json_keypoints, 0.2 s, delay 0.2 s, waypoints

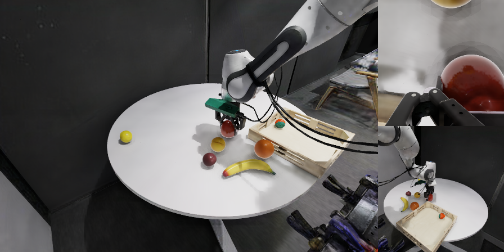R 675 2 22, 0 -1 -100, 98 19 0, 70. Camera 207 530 533, 68 -46 -57, -58 -81 -4
{"arm": {"points": [674.4, 2.5, 142.3, 630.2, -6.8, 22.3, 719.0, 10.3, 22.3]}}

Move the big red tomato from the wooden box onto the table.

{"arm": {"points": [674.9, 1.8, 140.3, 621.3, -8.4, 20.6, 727.3, 11.9, 20.1]}}
